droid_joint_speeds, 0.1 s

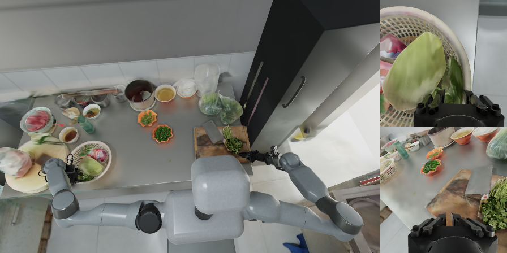R joints 22 -19 -80 113 75 -18 -43, 350 -292 210, 42 71 -57, 62 -68 -39, 14. L joints 120 8 -56 -51 -11 -33 58, 315 757 119, 6 -5 -100, -100 -7 -6, 36. Camera -88 39 1430, 48 -2 -87, -9 -100 -2

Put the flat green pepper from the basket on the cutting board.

[0.00, 0.00, 0.00, 0.00, 0.00, 0.00, 0.00, 0.84, 0.10, 0.03, 0.02, 0.00, -0.03, 0.00, -0.09, 0.60]
